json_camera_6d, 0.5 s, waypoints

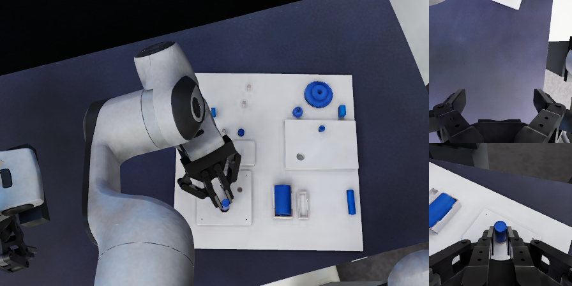R 14 105 938, 33 78 53, -87 47 -14, 15. L -273 111 682, 2 30 95, 30 91 -30, 85. Camera 990, 0 -28 -96
{"right": {"position": [0.014, 0.105, 0.938], "rotation": [0.353, 0.420, -0.836, -0.874, 0.467, -0.135], "gripper": 0.015}, "left": {"position": [-0.273, 0.111, 0.682], "rotation": [0.955, -0.287, 0.072, 0.296, 0.908, -0.296], "gripper": 0.085}}

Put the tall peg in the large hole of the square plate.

{"right": {"position": [0.009, 0.104, 0.941], "rotation": [0.353, 0.426, -0.833, -0.875, 0.464, -0.134], "gripper": 0.000}, "left": {"position": [-0.273, 0.111, 0.682], "rotation": [0.955, -0.287, 0.072, 0.296, 0.908, -0.296], "gripper": 0.085}}
